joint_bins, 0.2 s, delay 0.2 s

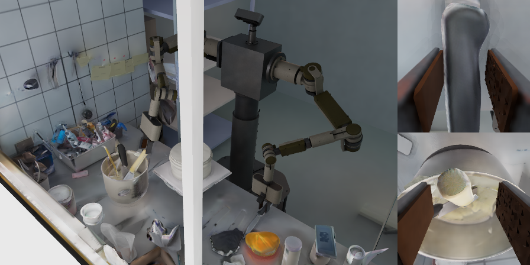R joints -1 91 -52 -106 -84 71, 672 -121 272, 25 -8 -96, 30 95 0, 47. L joints 27 32 -102 -70 71 -45, 430 436 57, 0 1 -100, -3 -100 -1, 30. Camera 1584 1051 1366, -61 -55 -56, -67 74 0

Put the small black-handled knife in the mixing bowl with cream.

129 128 127 129 127 129 144 126 126 122 125 132 126 0
